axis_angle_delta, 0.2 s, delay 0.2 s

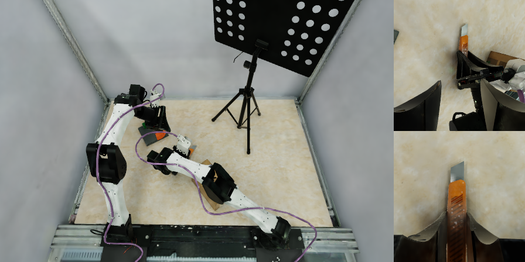R 369 73 19, 73 -46 -51, -53 -85 -1, 23. L 433 165 172, 19 -63 -75, -36 -75 55, 50. Camera -111 -12 986, 54 3 -84, 1 -100 -3

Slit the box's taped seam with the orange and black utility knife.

right position: -0.5 -0.2 3.8; rotation: 0.74 0.67 -0.08 11.3; gripper: 0.0
left position: 0.0 0.0 0.0; gripper: 5.0
